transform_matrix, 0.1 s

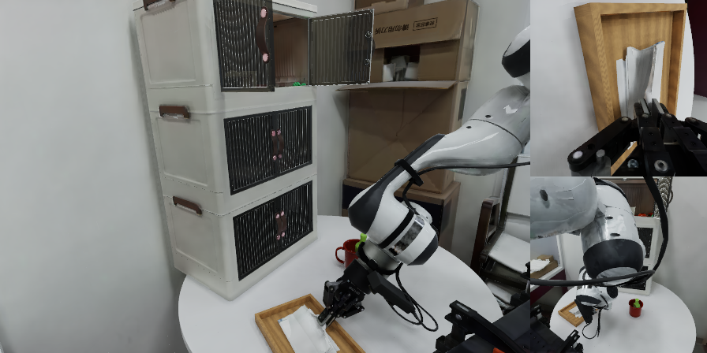R 479 118 48, 15 67 -73, 16 71 69, 9. Camera 14 494 589, 85 -44 -29, -47 -88 -6
matrix: -0.976 0.157 0.150 0.479 0.217 0.710 0.670 0.118 -0.001 0.687 -0.727 0.048; gripper: 0.009

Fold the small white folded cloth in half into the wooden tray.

matrix: -0.977 0.158 0.145 0.477 0.215 0.713 0.667 0.118 0.002 0.683 -0.730 0.050; gripper: 0.000
